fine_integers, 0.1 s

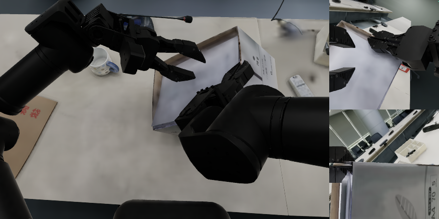R 427 -181 375, 76 -50 -41, 3 67 -75, 5. L 439 -68 360, -3 -87 -49, -47 45 -76, 45. Camera 149 -10 848, 33 4 -94, 2 -100 -3
42654,-18090,37513,-4035,20954,-9572,489,43914,-6791,35990,5789,-24325,14099,4465

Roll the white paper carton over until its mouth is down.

42483,-17751,37123,-4138,21033,-9418,0,45200,-8715,37661,4782,-26162,14134,4462
